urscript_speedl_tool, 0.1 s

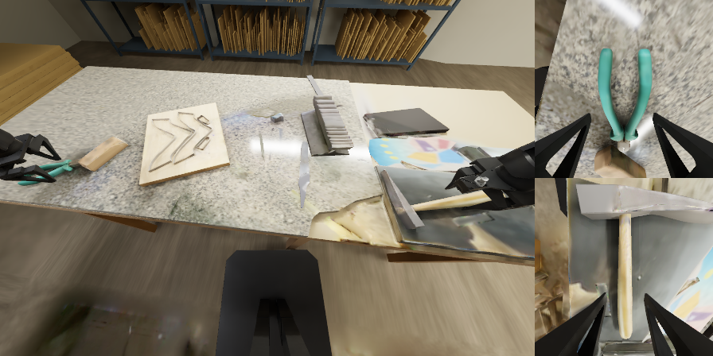R 467 339 141, 0 100 -1, -13 1 99, 52. L -672 388 258, 0 100 0, -45 0 89, 89. Base. Camera 406, 0 87 50, 100 0 0

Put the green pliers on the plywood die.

speedl(in_tool([0.000, 0.000, 0.000, 0.00, 0.00, 0.00]), a=5) # right
rq_move(120) # right
speedl(in_tool([-0.003, -0.002, 0.002, 0.00, 0.00, 0.00]), a=5) # left
rq_move(36) # left
set_base([0.000, 0.000, 0.00])
